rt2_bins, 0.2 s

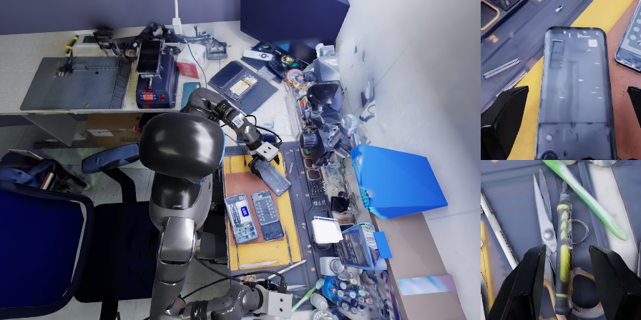R 241 -269 50, 64 -6 -77, -10 -99 -1, 33. L 233 123 49, 50 -55 -67, -73 -68 1, 81. Camera 135 -167 800, -1 40 -92, 100 2 0

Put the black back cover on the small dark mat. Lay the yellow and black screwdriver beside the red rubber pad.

0 128 128 123 128 128 128 155 129 127 122 128 127 128 0
